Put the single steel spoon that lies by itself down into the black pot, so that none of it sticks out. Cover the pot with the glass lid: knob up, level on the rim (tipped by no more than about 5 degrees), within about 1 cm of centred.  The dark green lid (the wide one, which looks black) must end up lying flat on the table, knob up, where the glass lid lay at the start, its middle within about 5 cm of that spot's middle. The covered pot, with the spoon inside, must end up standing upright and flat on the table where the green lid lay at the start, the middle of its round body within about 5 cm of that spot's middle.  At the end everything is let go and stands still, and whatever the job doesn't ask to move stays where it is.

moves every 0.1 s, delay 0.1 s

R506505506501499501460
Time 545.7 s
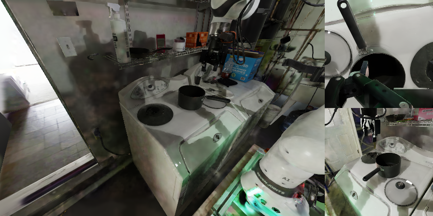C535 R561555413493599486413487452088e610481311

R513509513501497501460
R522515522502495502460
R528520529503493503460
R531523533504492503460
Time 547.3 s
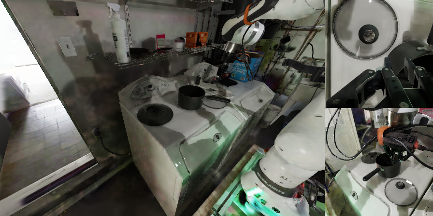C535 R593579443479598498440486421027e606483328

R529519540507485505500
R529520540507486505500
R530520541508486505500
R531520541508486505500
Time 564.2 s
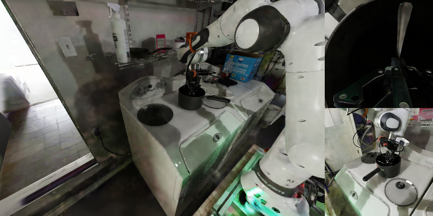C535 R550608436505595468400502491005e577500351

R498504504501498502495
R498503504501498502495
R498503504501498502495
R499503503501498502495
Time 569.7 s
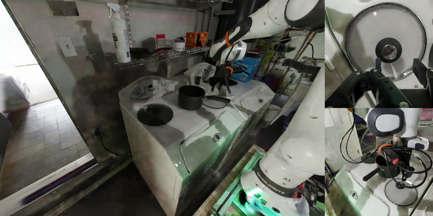C535 R595599448500600499404499473053e598487338

R506509499
R505507499
R504505499
R504504500
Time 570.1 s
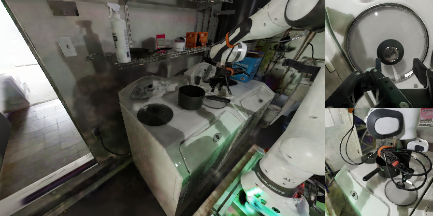C535 R596600447500600499404500473053e599487338

R504504500
R504504500
R503503500
R503503500
R502502500
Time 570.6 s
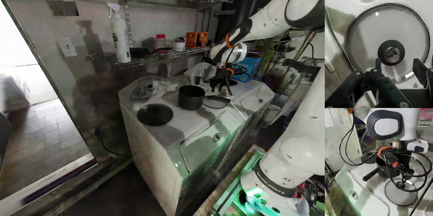C535 R596601447500600500404500472053e599487338

hold
hold
hold
hold
R501508500500500500526
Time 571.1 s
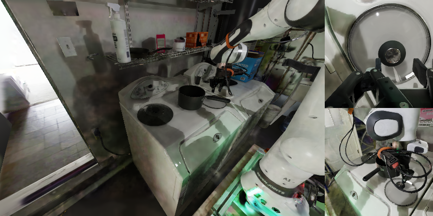C535 R596601447500600500404500472053e599487338

R501515500500500500526
R501522500500500500524
R500524500500500500515
R499523500500501501507
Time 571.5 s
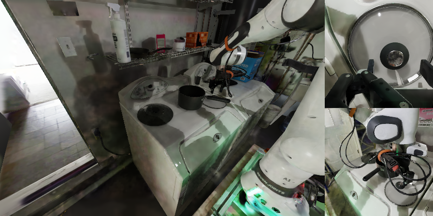C535 R597606447502600500404502471079e597488339

R497518500
R496514500
R495511501
R495510501
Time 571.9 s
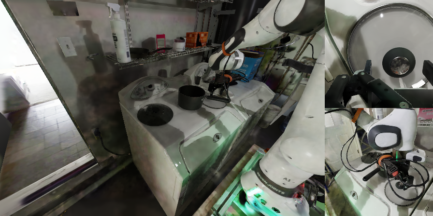C535 R598611447503600500404503472079e596489342

R495508501
R494508500
R494509500
R494508500
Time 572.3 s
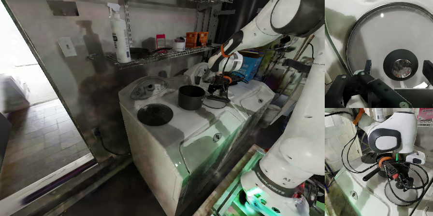C535 R598614447503600500404503472079e595490343

R494505500
R494503500
R494501500
R494500500500500503500
